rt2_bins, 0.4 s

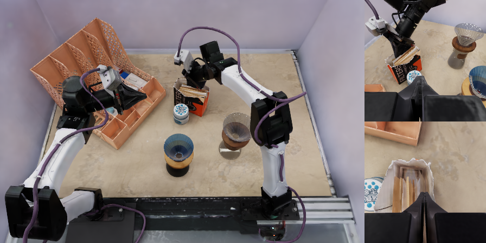R 473 -25 125, 33 65 -69, 92 -38 9, 0. L 299 127 296, 37 -93 -4, -93 -38 2, 0. Camera -165 6 966, 48 0 -88, 0 -100 0

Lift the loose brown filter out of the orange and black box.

0 126 130 142 132 134 128 255 128 128 128 128 128 128 255
